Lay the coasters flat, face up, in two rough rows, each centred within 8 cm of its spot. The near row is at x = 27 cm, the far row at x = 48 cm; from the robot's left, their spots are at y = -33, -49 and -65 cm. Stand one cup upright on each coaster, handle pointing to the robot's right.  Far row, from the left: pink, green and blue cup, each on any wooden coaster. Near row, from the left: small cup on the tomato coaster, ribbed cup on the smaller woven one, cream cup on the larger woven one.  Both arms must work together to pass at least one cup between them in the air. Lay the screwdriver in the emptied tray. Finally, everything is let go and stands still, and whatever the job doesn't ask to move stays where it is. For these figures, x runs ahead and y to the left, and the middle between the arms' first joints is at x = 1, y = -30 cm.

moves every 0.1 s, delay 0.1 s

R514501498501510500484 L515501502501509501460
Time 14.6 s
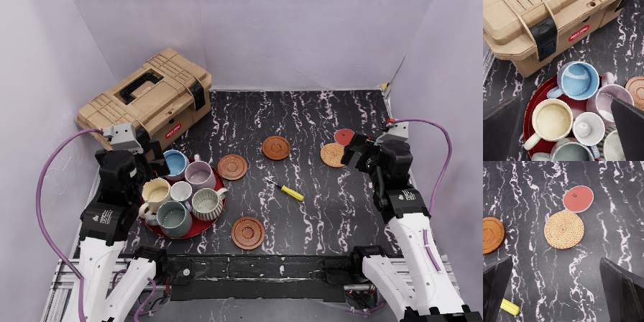C559 R583682368511537592597516482091 L429667353483536592598494520092

R528503495503519501484 L530502505501519501460
R545514490502531500488 L550510505500531502460
R556522486502539499500 L564513505500540502483
R568529482502547499500 L578519505499549503488
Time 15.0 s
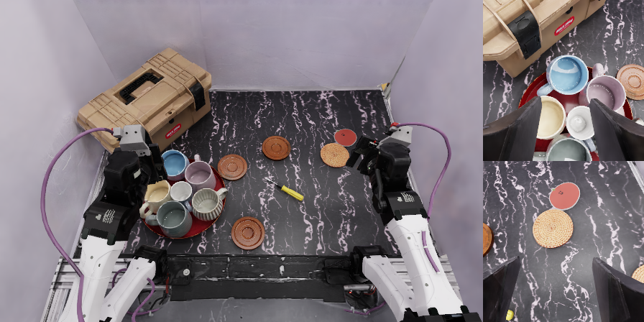C559 R589686366523539589594515469076 L436671354497539592600495505044

R575533478502552498500 L586523504499554503500
R580536476502555498500 L591526504500557504500
R579537475502556498500 L593528503500558504500
R579535478502555499500 L594521503504559505500
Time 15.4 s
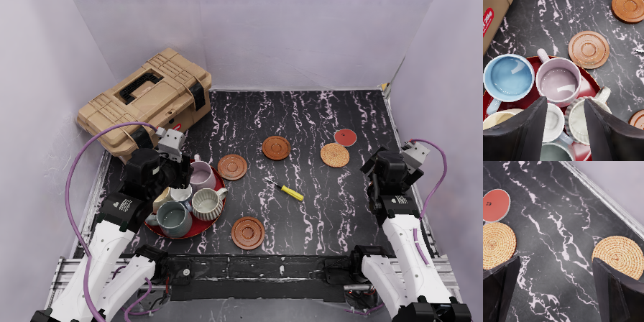C559 R609699359560542568571511430076 L458683355538548579591496459037

R578531479504555499500 L594513504507559504500
R573527481504551498500 L591517500507559504500
R567525482505547497500 L589519498505559504500
R552521488505536495500 L586514496506559502500
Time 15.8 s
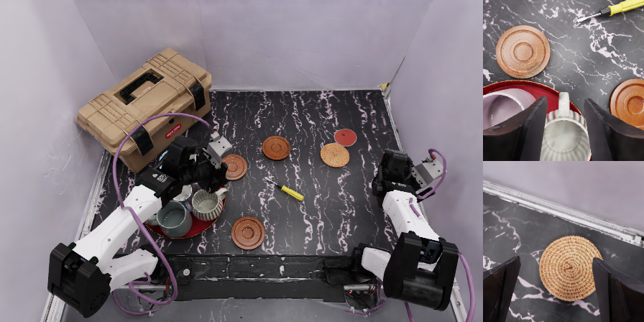C559 R630717351583550525528502404076 L483700355567561543557495418037

R540520493506527494500 L585514495505560502500
R521518495502514496500 L582517493505560502500
R508517496498506498500 L579521490503559502500
R504508496498503497500 L572520489503555502500
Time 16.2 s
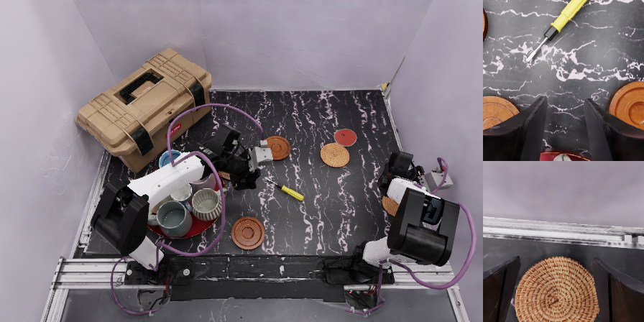C559 R639728348586552505506500400076 L508711357574567502507496400037

R503503496499503497500 L565519487502551501500
R504499496500503497500 L554512487502544500500
R504497496500503497500 L545507487500537499500
R504497496500503497500 L529505491500525500500
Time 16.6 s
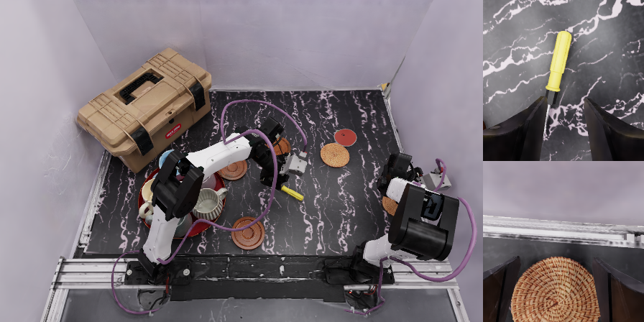C559 R639730348585552504505499400076 L531721359564572473462499407037

R503497496499503497500 L519505497499516500500
R503498496499503497500 L507501494498509500500
R503498496499502497500 L503495494497506499500
R503499497499502498500 L501491492497504498500
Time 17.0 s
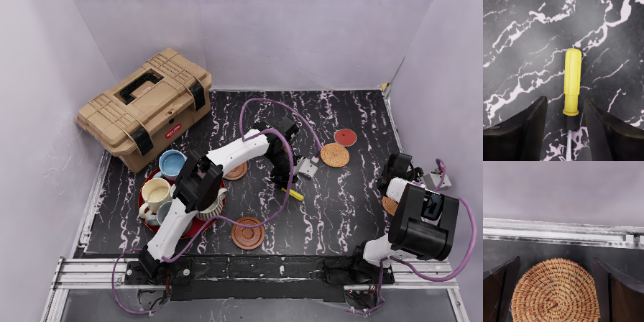C559 R640730348586551503504499400076 L537726360558574465449499414037

R502499498 L502489493498504498500
L503489494498503497500
L504489494498503497500
L504491494498503497500
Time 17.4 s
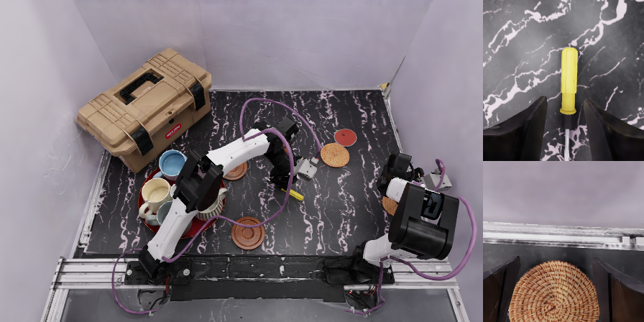C559 R640730347587549502503498400076 L536725360557574464448498415037

L503493494498502498500
L502496495498502498500
L501499496
L501500498
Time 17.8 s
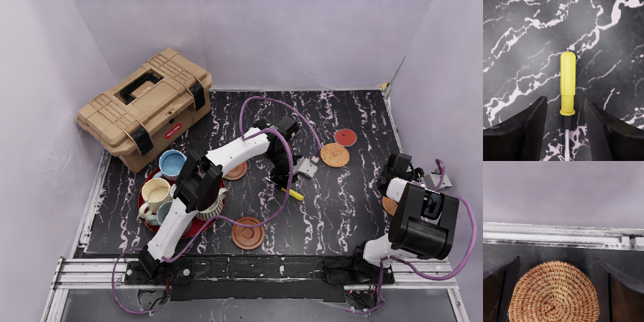C559 R640730347587549501503498400076 L537723359558572462446498416037

hold
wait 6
L504507504503501498500
L507515507505503495500
L507525506505503496500
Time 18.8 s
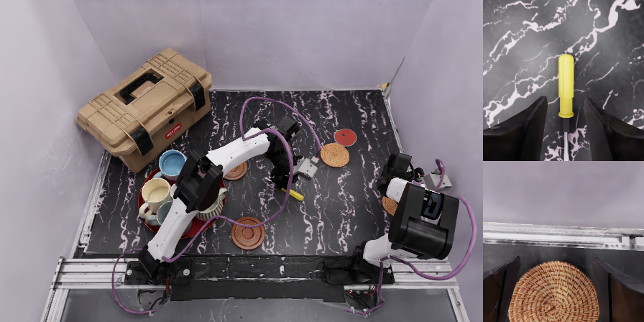C559 R640730347587549501503498400076 L538723359558571461445499416037

L504536503503503497500
L496539497499501502500
L492537493496499505500
L493524493496499504500
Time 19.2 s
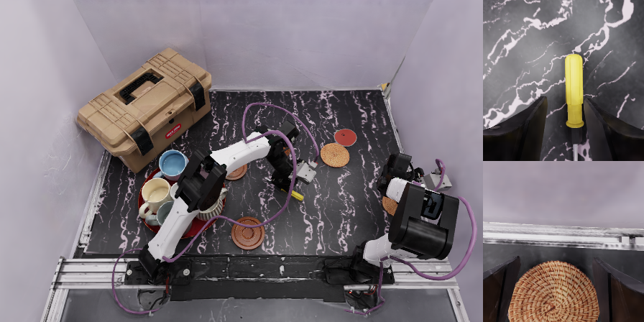C559 R640730347587549501503498400076 L538731360559571461444502417037

L495514495498499502500
L496509497
L496508497
L496507497
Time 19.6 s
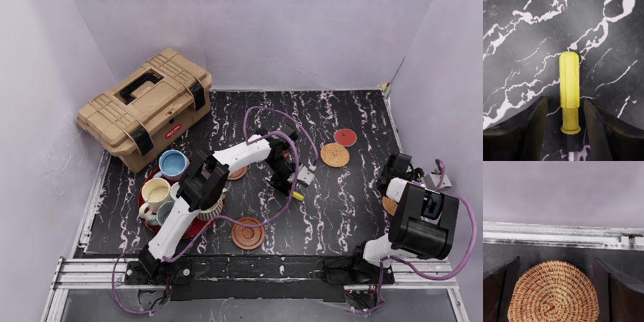C559 R640730347587549501503498400076 L538734359558572461444500417037

L496506497
L496504497
L498501499
L498500499
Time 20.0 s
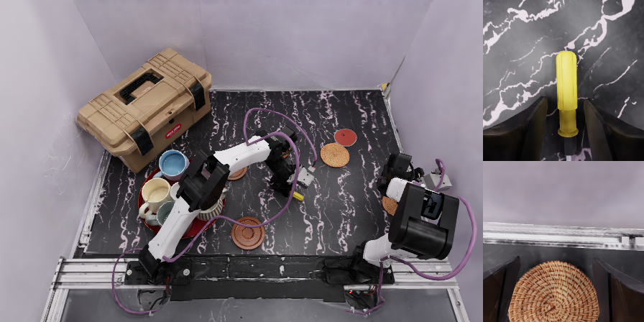C559 R640730347587549501503498400076 L538736358558571460444499417037

L497500499
L497500499
L497500499
L497500499
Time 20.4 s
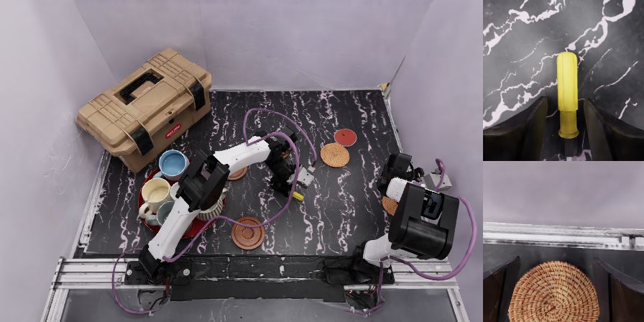C559 R640730347587549501503498400076 L538736358558571460444500417037

L497500499
L497500499
L497500500
L497500500
R501503502502500499500 L498500500500499502471
R502506505504500499500 L498500500500499502471
R502510505504500499500 L497495500500500502480
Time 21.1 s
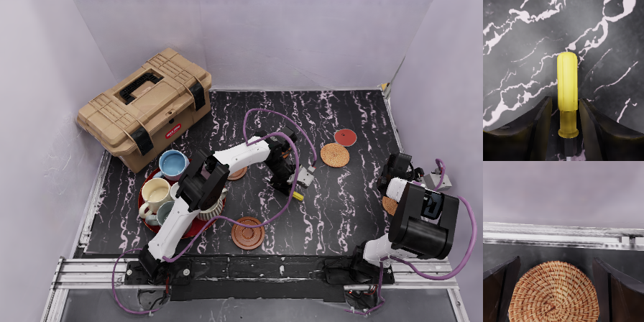C559 R640730347587549501503498400076 L538736358558571460444499417023

R501512504503500499500 L498491500500500501491
R499513502503500499500 L494482501499498503491
R497514500504501498500 L493474503498496503491
R492516491500502499500 L491459515500491502490
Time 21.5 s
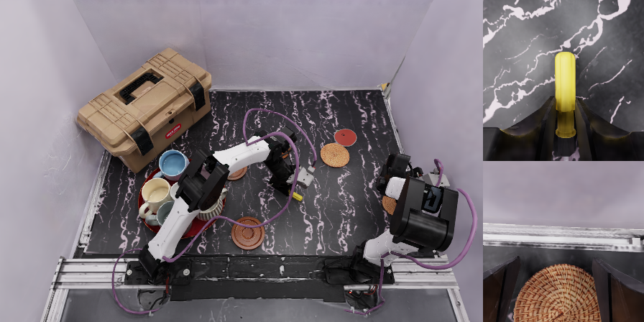C559 R641732349587549502502500400076 L536736357556572459445495416018

R488517483496503500500 L493445527504488499490
R479509489496503499500 L487438551509477494490
R471504494497503498500 L477436573513468489490
R460504496497501499500 L461449586512459489490
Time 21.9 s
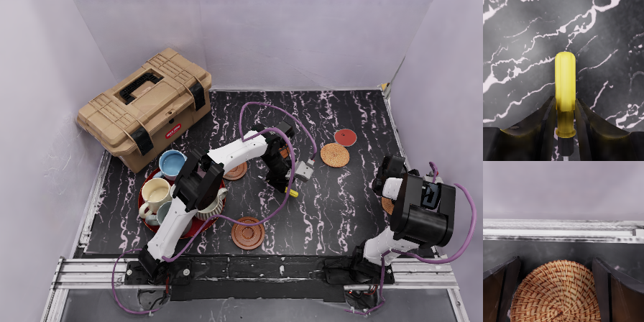C559 R638734349588548501501501400076 L531728360556575464457490410018

R454504497497500500500 L452466591511455491490
R449507495497499505500 L450482590509454492490
R447511493497499509500 L450489587508454494490
R447511491496499512500 L450489586508454494490
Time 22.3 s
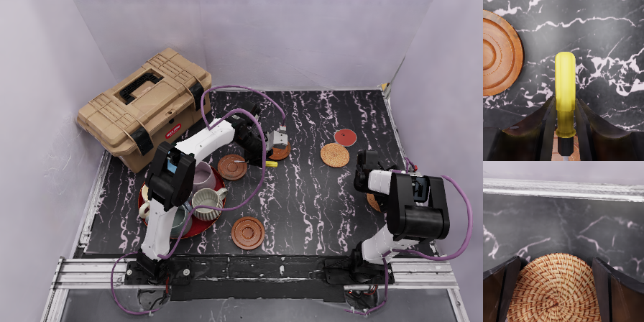C559 R624734354588548506506502400076 L512723381565576495500494400018

R446512491496500514500 L449484588510454494490
R446512490495499514500 L447478591513454494490
R446512489494499514500 L445474592514454494490
R447512488493498513500 L451482586515459494490
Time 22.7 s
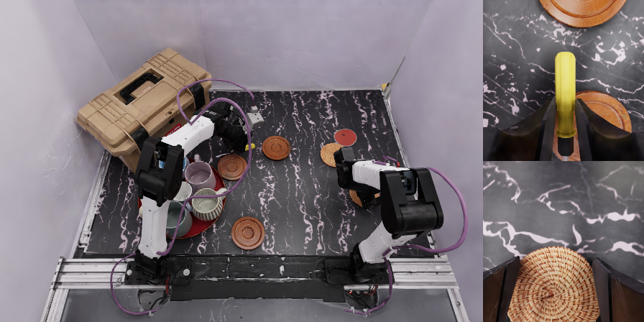C559 R609734357583555511510504401076 L493726401558578523544494411018

R447511488492497513500 L456493579514464495490
R446511487492496513500 L472508563513475495490
R447511486491494514500 L484525549511484496490
R448511485489491513500 L498529530508495498490
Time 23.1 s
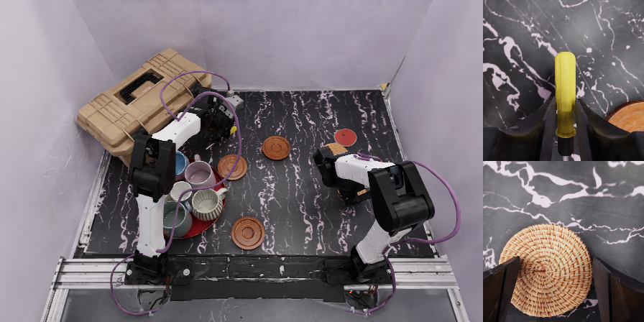C559 R593734359576563516516506401076 L479727416547576545571497430018

R448511485488489513500 L506527515505502498490
R448510487487484512500 L507512515507503498490
R447510488486480511500 L507500518509503497490
R449506491490477507500 L506499518508503498490
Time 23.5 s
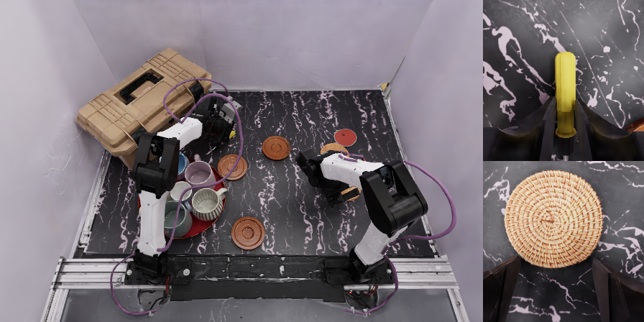C559 R577735360566572523528505404076 L478736416545577545574496432018

R448502497496475505500 L505499517507502498490
R460502496497476502500 L505498517507502498490
R472502494497477499500 L504499517507502498490
R487500494497483499500 L504498516507502498490
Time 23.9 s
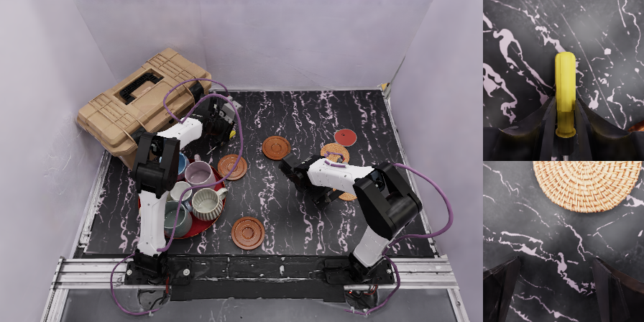C559 R562736358556575534550502413076 L479736417546576546573497432018

R495498494497487498500 L504498513506502498490
R509487493495492497500 L504497509504502499490
R518477491494496496500 L503497506503502499490
R523464494494497496500 L502497504
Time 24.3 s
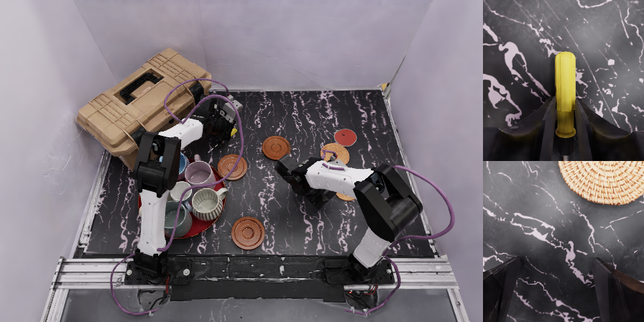C559 R559734359553575539559501419076 L480736420548573548572499431018

R524454498495498497500 L501497503
R518461501498499498500 L501497501
R513473499500499498500 L500497501
R510489494498499497500 L500498500
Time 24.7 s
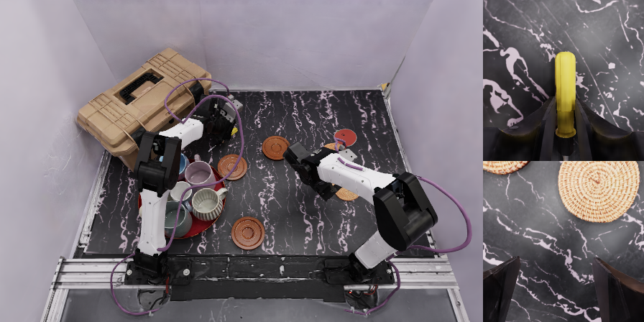C559 R563723362552575540558503419076 L480736420548573549571499430018

R509496493497498496500 L500497500
R508496494497498497500 L500498500
R507496494498499497500 L500498500
R507496495498499497500 L500498500
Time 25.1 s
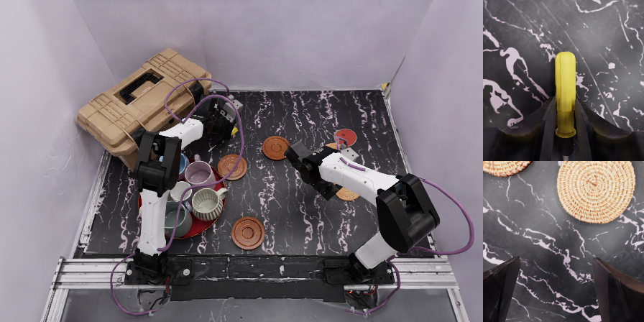C559 R564722361553575539558502419076 L480736420548573549571499430018

R507496495498499497500 L500498500
R506496496
R505496497 L500498500
R504497499
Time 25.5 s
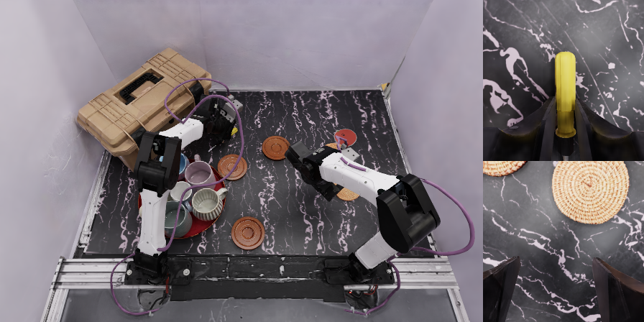C559 R565722360553575538559499419076 L480736420548573549571499430018

R503498500 L500498500
hold
hold
hold
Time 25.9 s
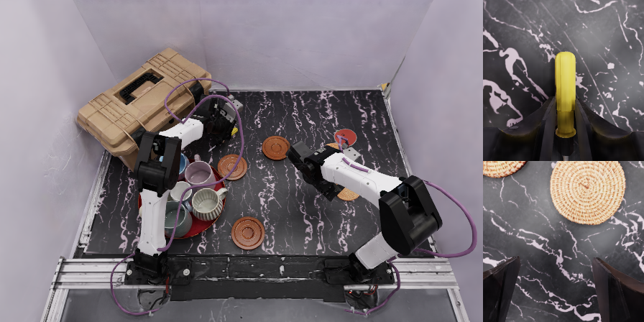C559 R565721360553575538559499419076 L480736420549573549571499430018

hold
hold
hold
hold
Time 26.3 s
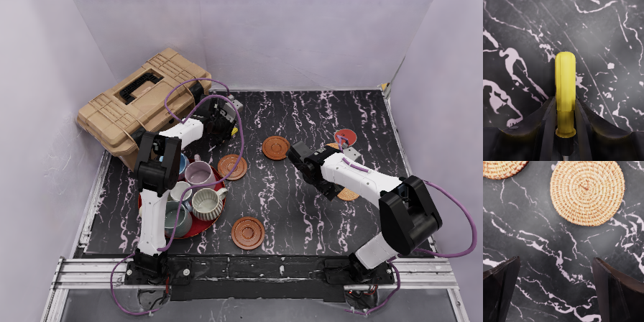C559 R566721360554575539559499419076 L480736420549573549571499430018

R505502507500498503500 L500494500500499500540
R511503514499495506500 L500490500499499500540
R531505522498495508500 L497482499498498501540
R545507526498495509500 L495476497498497501516
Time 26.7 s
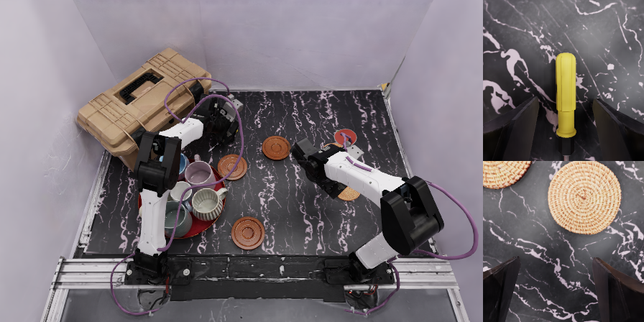C559 R570720362554575538559498419076 L480735421549573549571499430057

R557510528497496510500 L486466487497494501511
R560512531497495510500 L478456477496490501505
R548517529499495510500 L468442461499487501500
R536523526500495509500 L460437447501485500500
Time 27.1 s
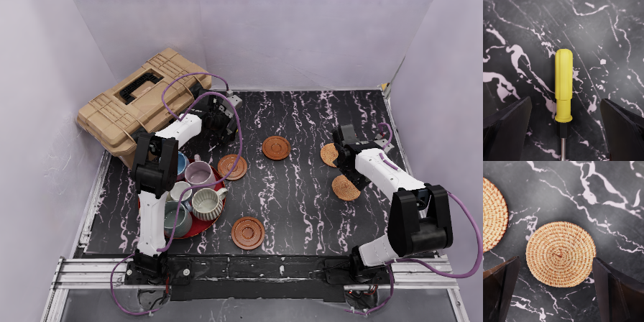C559 R593721368553579531552498415076 L479727419548574548573498432070

R514530515499495506500 L455446431500484500500
R499533506498496505500 L454455427499484500500
R491525502499497504500 L454466424497484501500
R490515505501497504500 L453474422496484501500
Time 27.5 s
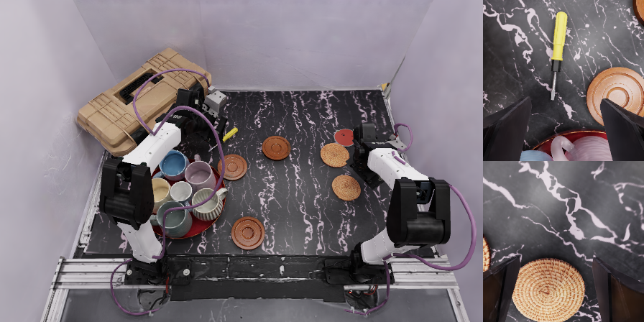C559 R602728369552581527552496414076 L468705400544569557580499440070

R490509508502497504500 L453480419495484502500
R490508508502497504500 L452484417495484501500
R490509507502497504500 L454488415495484501500
R490509507502497504500 L456493414494485500500
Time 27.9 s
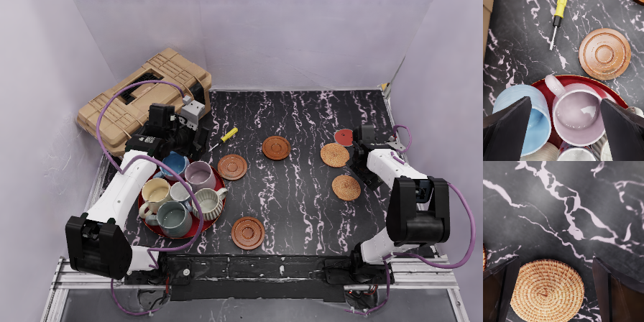C559 R602728369552581527552496414076 L456691378538566565587499450070

R491509506501497504500 L462498418494489500500
R493506504501498504500 L467503423493492500500
R495503503 L473508436493495500500
R498500501 L477511446493497501500
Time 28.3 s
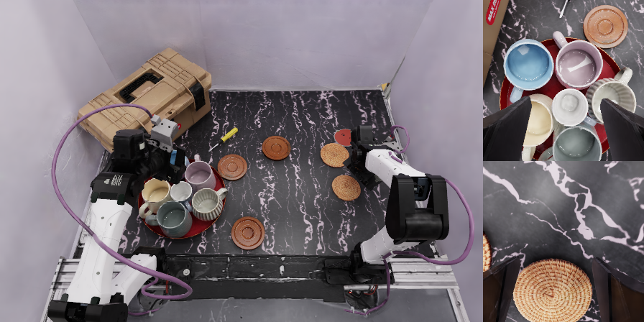C559 R600731371549582529553498416076 L445681355531560573592500461070

L482514465494496502500
L486512479495495501500
L493514491495497501500
L495513496495498501500
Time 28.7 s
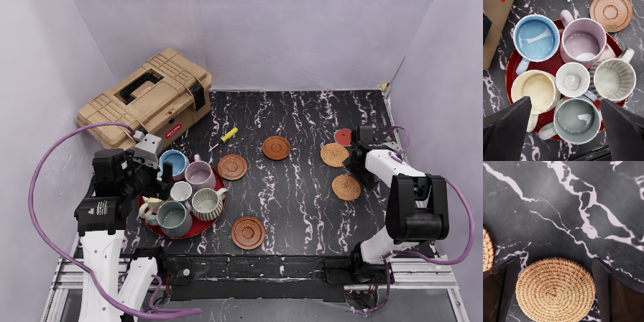C559 R600731371548583530554500416076 L439679344527559576594501466070

L498512497496500501500
L498512498496500501500
L498512498496500501500
L498511498496500501500
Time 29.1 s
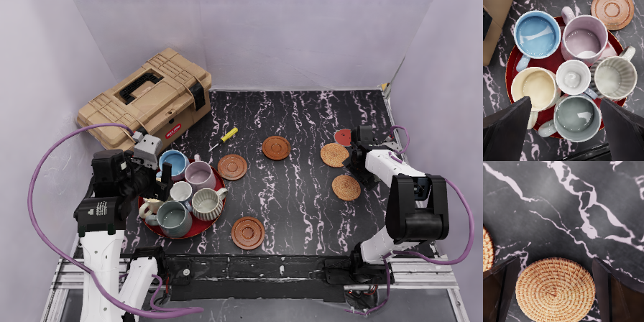C559 R600731371547583530554499416076 L439679344526560576594501467070

L498511498496500501500
L498510499497499500500
L499509499
L499505500
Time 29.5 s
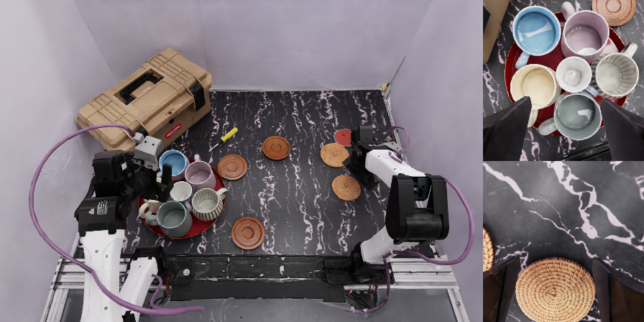C559 R600731371547583530554499416076 L438681343526562574594501467070

hold
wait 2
R499503503501500499500
R498507506503500499500
R497510507503500499500
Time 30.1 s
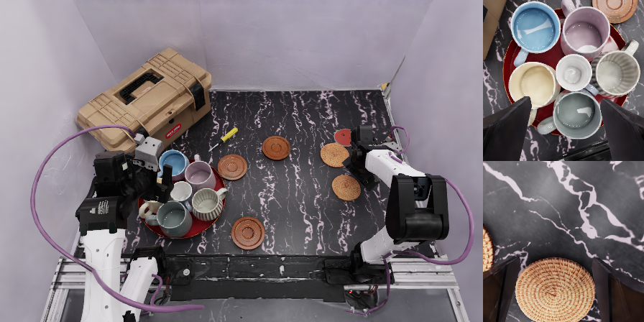C559 R600731371547583530554499416076 L438682343526563574594500467070

R496512508504500499500
R496513509504501499500
R497515508503502499500
R498516506502504499500
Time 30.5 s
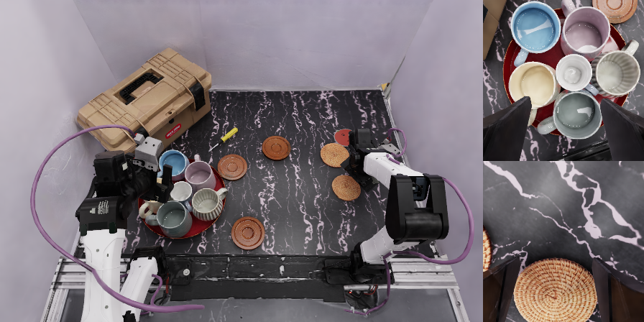C559 R599734371547582532555501416076 L438682343526563574594500467070

R499515504502504498500
R495511494500505497500
R490508484497505497500
R479508478497505498500
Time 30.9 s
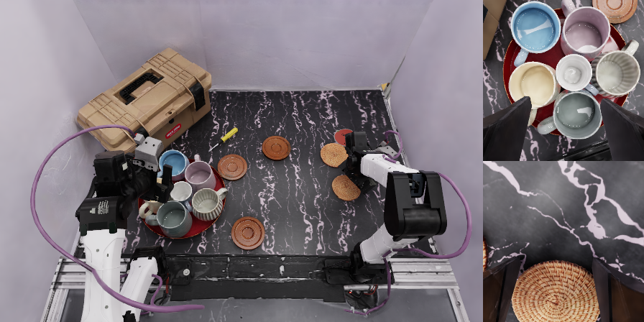C559 R598736371549581531554500416076 L438682343526563574594500467070

R468508474496505500500
R460507473497504501500
R457507473497505501500
R456505475498505501500
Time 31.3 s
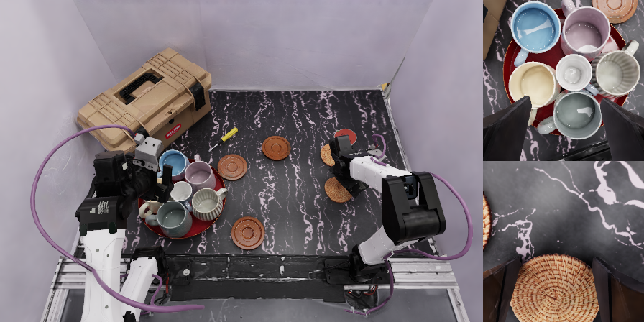C559 R588736368551580532554500416076 L438682343526563574594500467070

R455503477499506502500
R454502478498506503500
R455502478498506503500
R460499483498505502500
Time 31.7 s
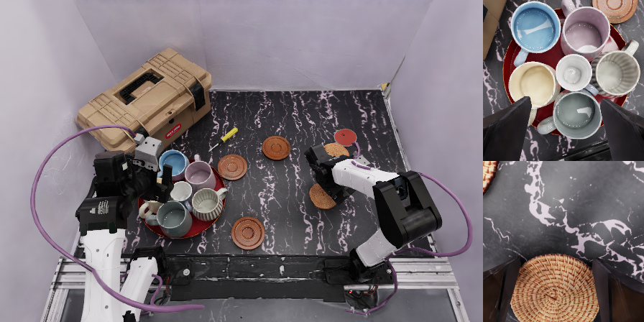C559 R574736361551579533555500416076 L438682343526563574594500467070

R466497486498504501500
R475495490499504501500
R481493492499503501500
R494487494496500499500
